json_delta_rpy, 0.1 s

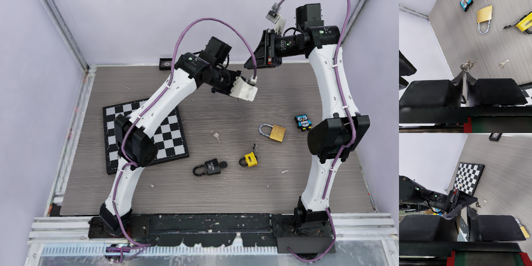R 425 -128 334, 30 84 -45, 45 -54 -71, 15. L 407 -85 241, 20 -67 -72, -75 37 -55, 5. Camera -172 12 953, 49 2 -87, 0 -100 -3

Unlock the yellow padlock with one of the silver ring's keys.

{"right": {"grip": 0.17}, "left": {"position": {"x": -2.5, "y": -1.3, "z": 16.5}, "rotation": {"roll": -1.8, "pitch": -1.5, "yaw": -0.3}, "grip": 0.00}}
